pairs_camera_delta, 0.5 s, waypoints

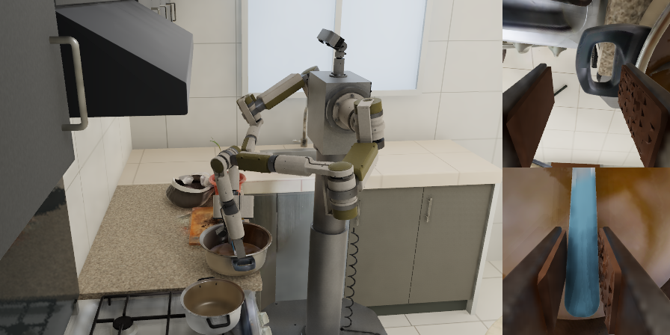R -67 270 1758, 0 99 -10, -96 -3 -28, 18. L -37 262 1511, 20 90 38, -22 -34 92, 40. Camera 912, 0 -94 -34

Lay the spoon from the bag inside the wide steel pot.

R: position x=+0 y=+9 z=+2 rotation rx=-0.2 ry=+0.1 rz=+0.0 grip=-18 | L: position x=+0 y=-1 z=+2 rotation rx=-0.1 ry=-0.2 rz=-0.1 grip=-1
